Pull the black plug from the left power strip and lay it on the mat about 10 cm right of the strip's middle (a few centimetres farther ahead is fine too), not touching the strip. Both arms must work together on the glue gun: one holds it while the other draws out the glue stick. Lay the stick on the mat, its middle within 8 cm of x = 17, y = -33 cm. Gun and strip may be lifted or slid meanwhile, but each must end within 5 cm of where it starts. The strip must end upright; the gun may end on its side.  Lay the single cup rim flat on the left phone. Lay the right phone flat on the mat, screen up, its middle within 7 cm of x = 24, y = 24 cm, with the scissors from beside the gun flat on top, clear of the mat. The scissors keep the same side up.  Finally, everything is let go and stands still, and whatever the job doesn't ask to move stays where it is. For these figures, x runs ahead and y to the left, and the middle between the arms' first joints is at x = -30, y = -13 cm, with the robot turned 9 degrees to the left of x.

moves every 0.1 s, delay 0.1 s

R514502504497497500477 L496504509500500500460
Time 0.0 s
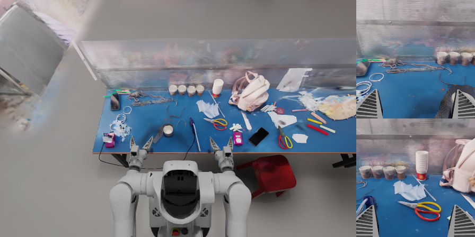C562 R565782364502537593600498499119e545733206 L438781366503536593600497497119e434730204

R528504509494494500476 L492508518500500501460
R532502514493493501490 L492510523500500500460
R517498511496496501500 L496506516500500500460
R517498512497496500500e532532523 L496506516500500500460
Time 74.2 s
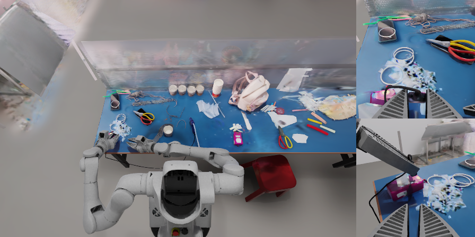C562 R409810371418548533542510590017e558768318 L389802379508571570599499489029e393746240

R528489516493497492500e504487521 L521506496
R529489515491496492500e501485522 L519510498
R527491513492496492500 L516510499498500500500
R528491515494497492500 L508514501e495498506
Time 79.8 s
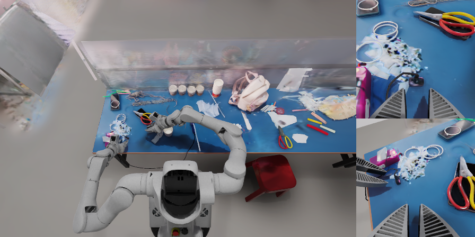C562 R442800387436575513538516591034e566742345 L396821374507579561599500488037e385736242

R528486509502501488532
R526487508502500488513e497468518 L513492498502504498500
R528487508501500487506e498462520 L525484496505507497500
R530482514503501487500 L527479495507508497500
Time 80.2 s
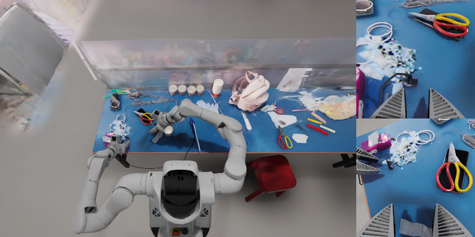C562 R453795389450585515541509591065e564733351 L402818373513577563599497483037e385734240

R529484513503501488500 L528480494506509497500e501482483
R529487509502501488500 L528481494505508496500e501484486
R528488509502502489500e503459512 L528482495505508497500
R527489510502503491500e508458511 L529483497505506495500
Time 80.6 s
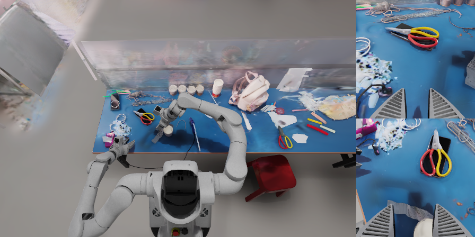C562 R465792391466593516544501590065e564721355 L415811371525571566595493471037e386730234

R527484517503505493500 L531484499504504494500
R526487514503505493500 L530484500504503493500
R525493511502506494500 L534486501502502491500
R524496510502507496500e515472501 L535489502501500490500
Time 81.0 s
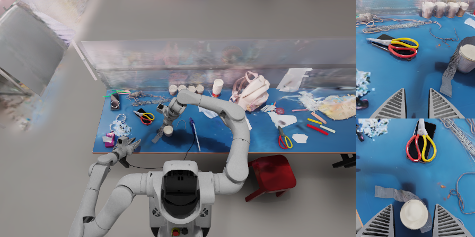C562 R475789395475595520549495587065e567710358 L426806370534565567593486467037e387729232

R524498509502507497500e517470500 L533490504501499490500
R521494511503508499500 L533490505500498489500
R521498510503510500500 L534491505499497489500
R522503507502510500500 L534491506499497489500
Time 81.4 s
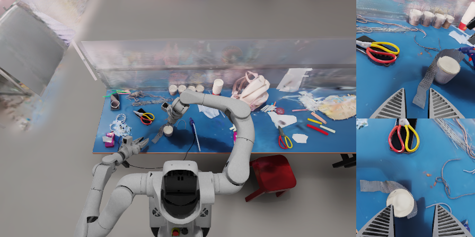C562 R486789399482595525560490579065e574702357 L442802371544559568590469468037e390736232

R521505505501510502500e523486494 L533491506499497489500
R521507505502511503500e526485492 L533491506499497489500
R519502509503512504500 L533491506499497489500
R520505507502512504500 L533491506498497489500
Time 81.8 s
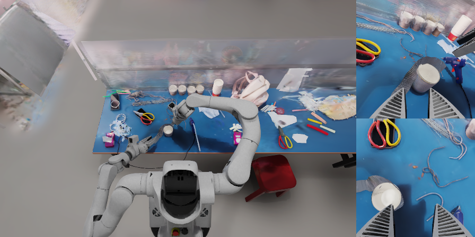C562 R493792401484594529570490570065e582700355 L455800372550554568585456472037e394743234

R522509505502513503500 L534492505497497488500
R521512502501512503500e520494490 L532493504498497489500
R520512502501512504500e520490490 L531495504497498490500
R519504508503512504500 L533495504495498489500
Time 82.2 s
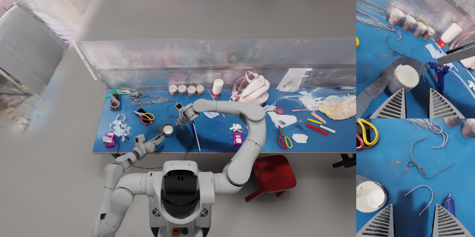C562 R503796402486593534582492557065e591701351 L470798372556548567578442477037e400750236

R518504507503511504500 L529496504495498491500e519522509
R520509505502512503500 L529498503495498491500e520521509
R523512505502513503500e516498489 L533498502494499489500
R520511504501511503500e513493490 L528499502494499491500
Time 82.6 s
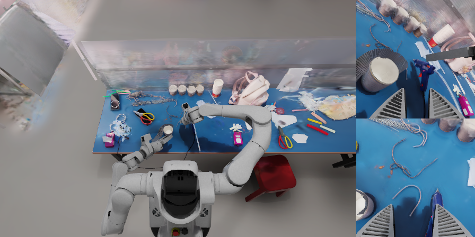C562 R513801404489591539592495539065e599701346 L486796372563544564567428484037e407759240

R517503509503511504500 L527501501492499491500
R520505509503513504500 L532502500491500490500
R520509505502511503500 L527502501492500492500
R510506501501505502500e505492496 L527502501492500492500
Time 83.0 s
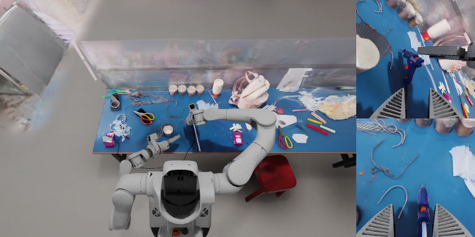C562 R519802408491589544597498525065e603701342 L497796372568543559559419492037e412765244

R502503499e499484501 L528502499492500492500e507509513
R495493504 L525502500492500492500e506508512
R496496502 L512502503495499496500
R497500499 L510502503496499497500
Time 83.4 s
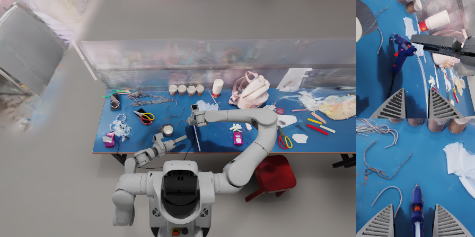C562 R522803408491589545598499522065e604698341 L508797370573542554550413500037e416768249

R497500499e495484504 L512501502496499496500
R498500499e494480505 L511502502496499496500
R498494504 L509502502496499497500
R500499500 L507502502497499497500
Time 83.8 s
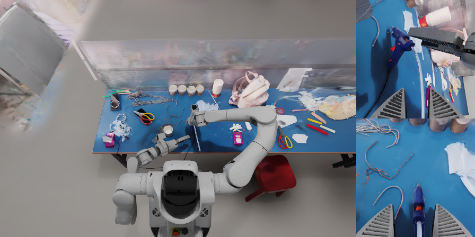C562 R521803408491589545597499522065e603694342 L513797370575541551545411505037e418770251

L505501502498499498500
R501502499e493482504 L505501502498500498500
Re492479504 L504501502498500498500
R498494505 L504502502498499498500
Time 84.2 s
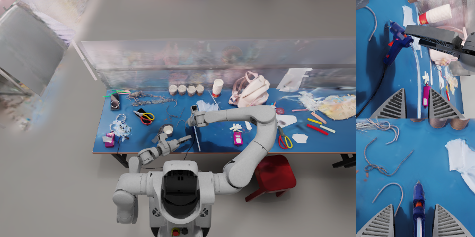C562 R521804407491589544597499522065e602692343 L516797370577540550542410507037e420771252

L504502501
R502502499 L502502502498499499500
R502502499e495488502 L499503502
Re495488502 L499502502
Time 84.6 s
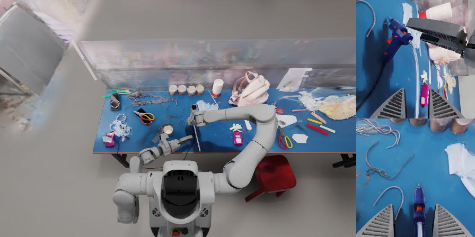C562 R521804408491589544597499522065e601689343 L517797370577539550541409509037e421771253

R499497503 L499501502
L498502502
R501501499 L498502501
L499501501
